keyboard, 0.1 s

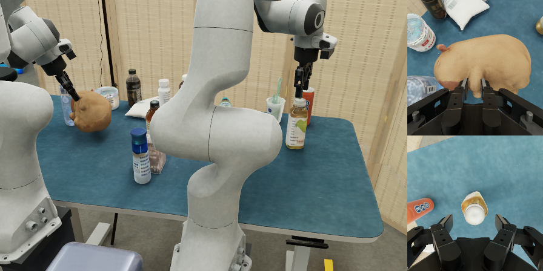R 328 500 1198, 2 100 -1, -46 0 -89, 70. L -466 550 1284, 33 93 18, 47 0 -88, 21. Camera 713, 0 49 87, 100 0 0

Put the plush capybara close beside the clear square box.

R> r1 L> x20
